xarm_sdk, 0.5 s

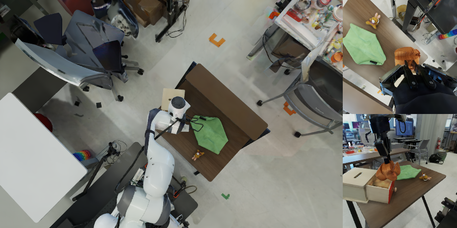R 596 241 198, -16 -10 -98, -71 70 5, 23. Camera 511 167 1517, 8 9 -99, 73 -68 0
arm.set_servo_cartesian([595.8, 240.6, 198.2, 177.2, -10.5, -133.8])
arm.set_gripper_position(219)

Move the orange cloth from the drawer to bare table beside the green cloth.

arm.set_servo_cartesian([596.2, 245.6, 197.3, 176.1, -9.4, -134.1])
arm.set_gripper_position(0)
